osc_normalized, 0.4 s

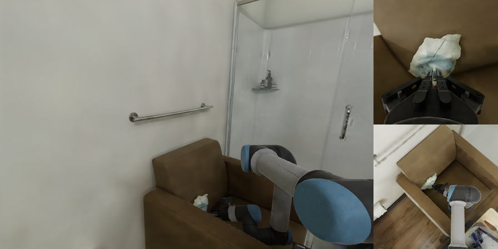R 626 -226 -292, 90 14 -41, -4 -92 -39, 9. Camera 150 542 448, 62 -75 -23, -77 -64 2

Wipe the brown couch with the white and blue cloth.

[-0.132, -0.005, 0.184, -0.016, 0.389, 0.140, 1.00]
